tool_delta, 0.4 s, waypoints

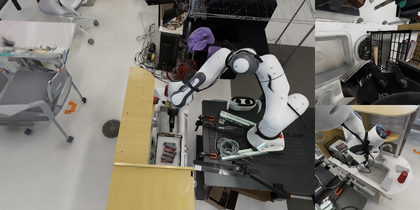R 93 1338 606, -5 79 -61, -8 -61 -79, 29. Camera 1469, 0 86 51, 100 0 0

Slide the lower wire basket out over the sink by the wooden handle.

R496501502498499500499
